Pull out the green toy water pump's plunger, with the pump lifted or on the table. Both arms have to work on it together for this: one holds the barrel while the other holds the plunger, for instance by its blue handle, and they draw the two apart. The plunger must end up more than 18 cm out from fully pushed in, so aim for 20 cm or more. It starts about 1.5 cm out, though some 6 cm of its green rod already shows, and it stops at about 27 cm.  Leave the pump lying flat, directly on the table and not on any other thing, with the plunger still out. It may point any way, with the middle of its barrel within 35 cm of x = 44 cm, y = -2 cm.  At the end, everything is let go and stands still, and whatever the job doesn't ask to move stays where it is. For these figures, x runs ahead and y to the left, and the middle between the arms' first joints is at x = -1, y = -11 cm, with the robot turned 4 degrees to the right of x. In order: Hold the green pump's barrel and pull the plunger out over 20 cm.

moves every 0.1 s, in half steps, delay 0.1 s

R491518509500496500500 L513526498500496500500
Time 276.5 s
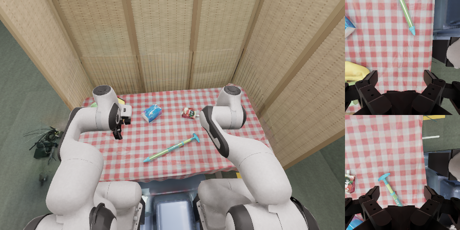C555 R560717377499600499500499400085e562630259 L432713372501600501508501400085e438631253

R484534516500490500500 L525554494500492500500
R479546522500488500500 L534570493500492500500
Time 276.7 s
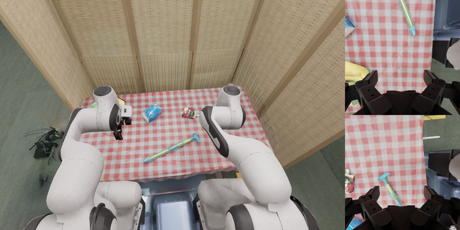C555 R558720378500600499504499400085e562629261 L434718371501600501511501401085e438631253

R479544522500490500500 L535564494500490500500
R477542523501490502500 L537558496500490500500
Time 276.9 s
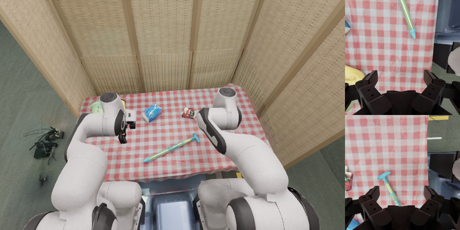C555 R556725380500600499508499400085e563628266 L437725371501600501515501401085e439631254

R477544523501488502500 L538560495500490500500
R476546525500488500468 L537560493500490500478
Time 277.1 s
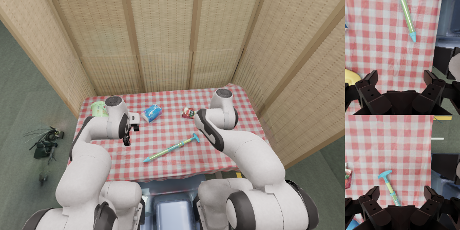C555 R554729382499600499513499401085e563626270 L441732370501600501518501402085e439630256

R476546525500486500468 L537558493500490500478
R474546526502486499471 L540558494500488500481
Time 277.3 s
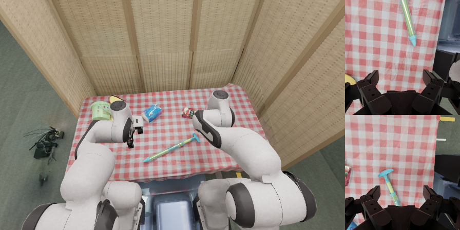C555 R551734385500600499518499402072e563625276 L445737369500600501522501402072e439629258

R475550527501488502480 L541560493500488500491
R475554527500486500490 L541558493500488500500
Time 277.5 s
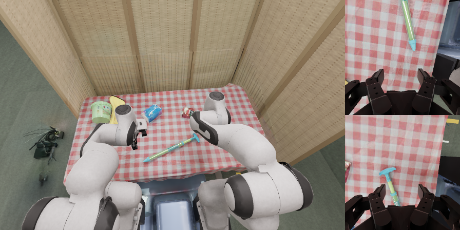C555 R549739387500600500522500403053e562624282 L449744368500600501526501404063e439628261

R475556527500486500500 L541556493500488500500
R474556529502486499500 L543556494500488500500
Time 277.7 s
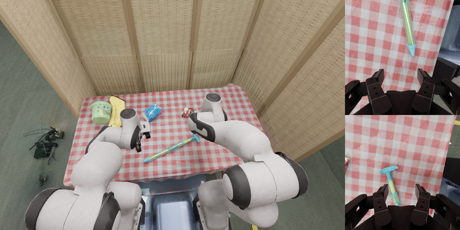C555 R546746390500600499528499404052e561623289 L453749367500600501531501405063e440626266

R475558527502484499500 L541558493500486500500
R477558526500484500500 L541556493500486500500
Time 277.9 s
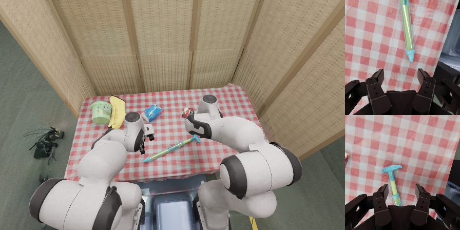C555 R543752392500600500533500406052e560623296 L457755366500600500536500407063e441625271

R480560527500484500500 L537554493500488500500
R481560526500486500500 L535552494500488500500
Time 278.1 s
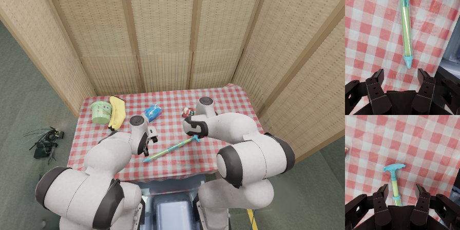C555 R541758395500600499539499408052e559623304 L461761365500600500540500408063e442624277

R481558521500488500500 L531550495500488500500
R488538514500492500500 L522532497500492500500
